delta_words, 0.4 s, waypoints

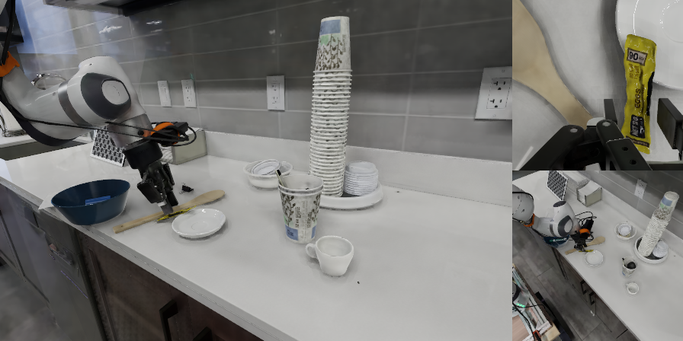R -223 293 621, 30 95 -1, -2 -1 -100, 38. Camera 332, -2 33 95, 100 5 0

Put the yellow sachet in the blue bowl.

R right 3 down 19 near 4 tipaway 0 close 1
